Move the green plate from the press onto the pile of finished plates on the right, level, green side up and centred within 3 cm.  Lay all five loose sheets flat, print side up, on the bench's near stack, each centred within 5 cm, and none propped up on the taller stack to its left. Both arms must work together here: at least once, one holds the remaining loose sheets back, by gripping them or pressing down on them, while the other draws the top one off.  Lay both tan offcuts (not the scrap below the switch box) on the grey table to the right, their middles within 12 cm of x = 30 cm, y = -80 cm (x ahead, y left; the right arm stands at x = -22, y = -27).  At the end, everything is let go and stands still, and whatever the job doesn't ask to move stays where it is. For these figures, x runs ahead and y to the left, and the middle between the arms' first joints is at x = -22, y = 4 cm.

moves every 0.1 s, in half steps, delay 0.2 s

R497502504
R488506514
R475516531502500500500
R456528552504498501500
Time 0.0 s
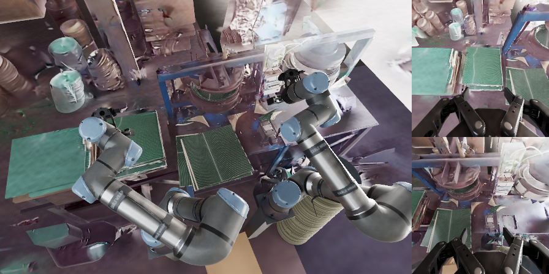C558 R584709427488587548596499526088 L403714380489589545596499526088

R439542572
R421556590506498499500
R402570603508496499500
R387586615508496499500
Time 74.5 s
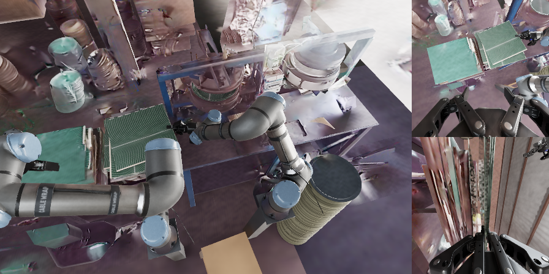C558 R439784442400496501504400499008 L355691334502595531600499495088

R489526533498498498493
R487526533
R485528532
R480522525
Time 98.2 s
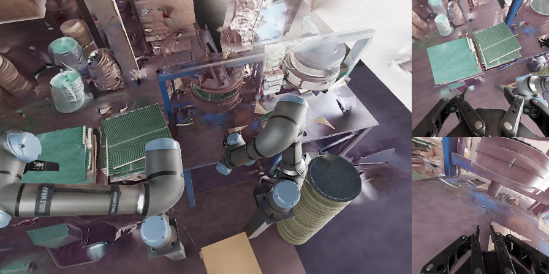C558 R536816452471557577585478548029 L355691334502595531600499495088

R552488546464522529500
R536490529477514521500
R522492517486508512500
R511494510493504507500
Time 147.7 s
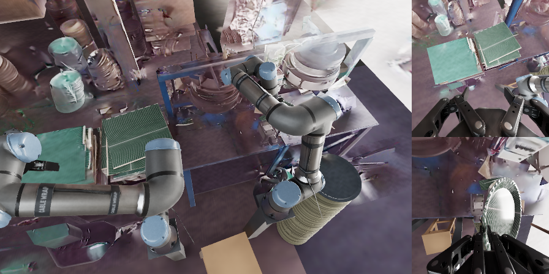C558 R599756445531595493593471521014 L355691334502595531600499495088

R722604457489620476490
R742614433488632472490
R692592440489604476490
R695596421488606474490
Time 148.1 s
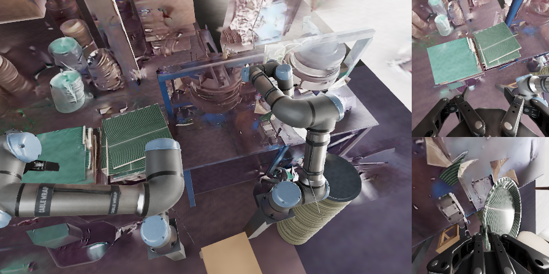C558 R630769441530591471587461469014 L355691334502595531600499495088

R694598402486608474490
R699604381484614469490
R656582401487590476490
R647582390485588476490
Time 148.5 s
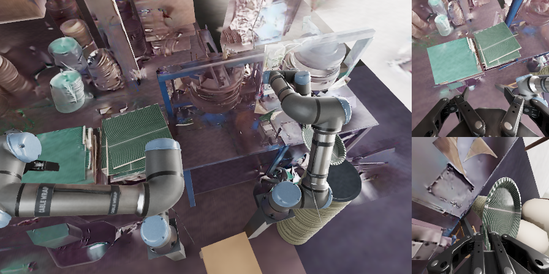C558 R650779432524587456565452441014 L355691334502595531600499495088

R636580384483584475490
R631580375481584475490
R621578374481582477490
R602570381483572479490
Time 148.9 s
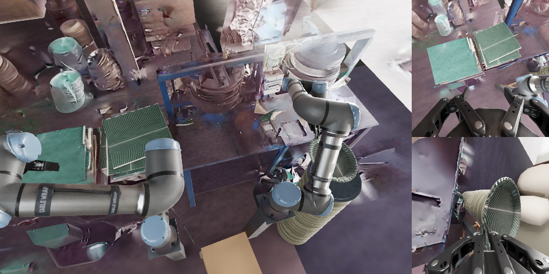C558 R670790417512581442529442424014 L355691334502595531600499495088

R581558398484560484490
R557544423488544488490
R535528450491528493490
R518518470495516495490
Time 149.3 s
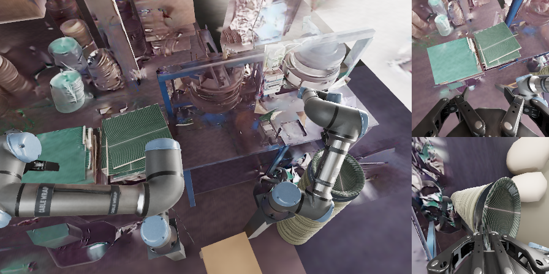C558 R680797405502577436506436423014 L355691334502595531600499495088

R508510485496508497490
R503506492
R501506496
R500504498
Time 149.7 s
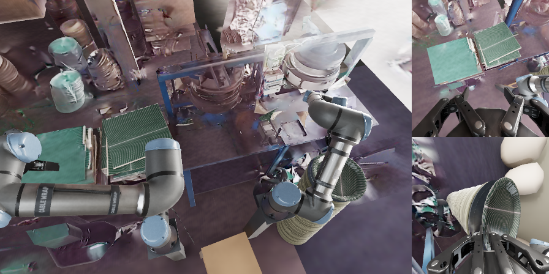C558 R683798402500576435499435424014 L355691334502595531600499495088

R500504498
hold
hold
hold
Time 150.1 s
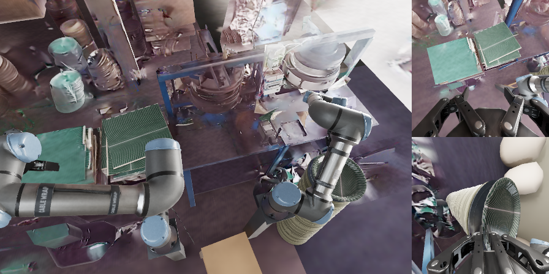C558 R683799402500575434499434425014 L355691334502595531600499495088

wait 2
R500506500
R500512498498500500490
R501520496494500501490
R501528496492500501490
R501530496492500501490
R501528496492500499490
R500520498494500499515
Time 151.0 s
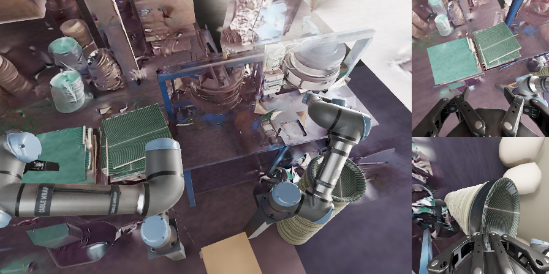C558 R683802401499573432499432427014 L355691334502595531600499495088

R500512500496500499515
R500506500498500500515
R500502502500500500515
R499500508500500500511
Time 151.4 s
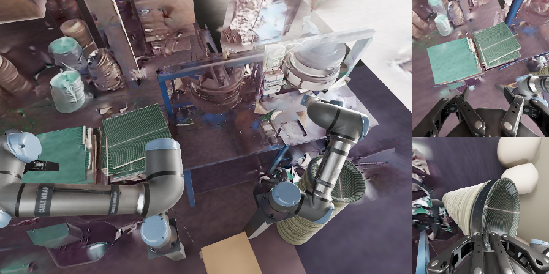C558 R683804400499572430499430428018 L355691334502595531600499495088

R500500514
R500492526
R499486536
R499472548
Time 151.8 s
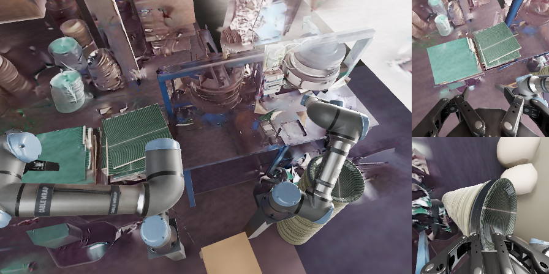C558 R683803401499571430499430429029 L355691334502595531600499495088

R500458559
R500434571500500500530
R499412581500500500530
R498384583502500500540
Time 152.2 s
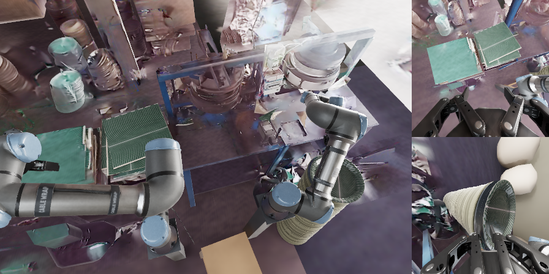C558 R683798408499571430499430429029 L355691334502595531600499495088

R499364581502500500540
R499390561502500500540
R498420540500500500531
R499450522500500500522
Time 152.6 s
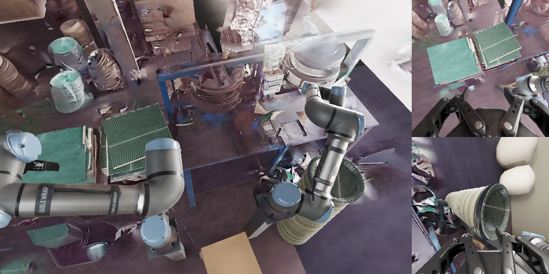C558 R683785417499571430500430429067 L355691334502595531600499495088

R498472512502500498520
R499484506502500498510
R499490504
R499492504
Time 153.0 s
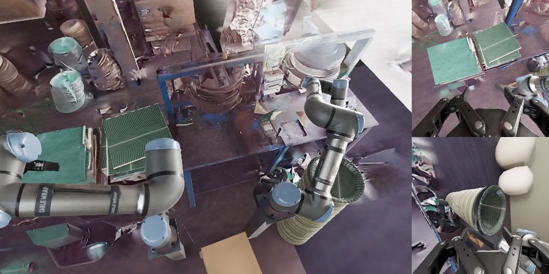C558 R683781419499571430499430429088 L355691334502595531600499495088

R500496502
hold
hold
hold
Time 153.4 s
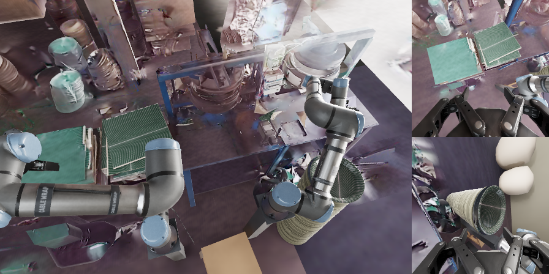C558 R683780419500572431499431428088 L355691334502595531600499495088

hold
hold
hold
hold
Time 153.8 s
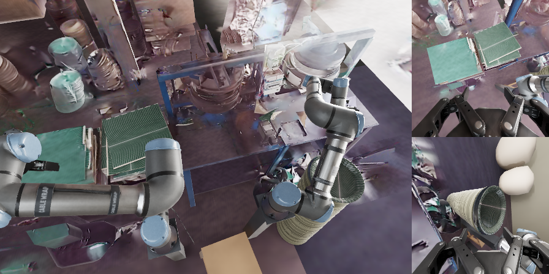C558 R683780420500572431499431428088 L355691334502595531600499495088

hold
hold
hold
hold
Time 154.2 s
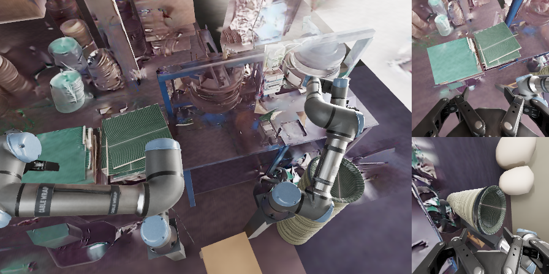C558 R683780419500572431499431428088 L355691334502595531600499495088

hold
hold
hold
hold
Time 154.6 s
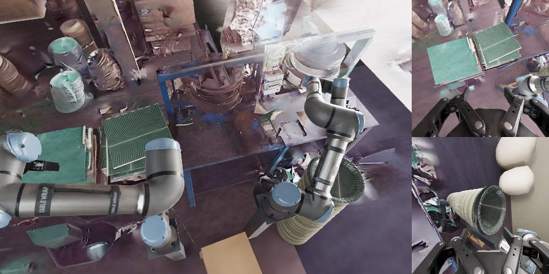C558 R683780419500572431499431428088 L355691334502595531600499495088

done
